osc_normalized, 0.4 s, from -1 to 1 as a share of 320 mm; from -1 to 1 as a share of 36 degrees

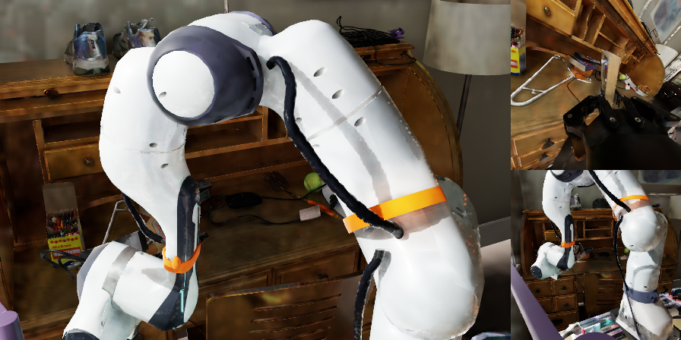R 547 89 108, 68 -72 -17, -61 -68 42, 21. Camera -272 450 715, 73 -53 -43, -58 -81 0

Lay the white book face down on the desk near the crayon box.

[0.030, 0.138, -0.003, 0.299, -0.318, 0.137, 1.00]
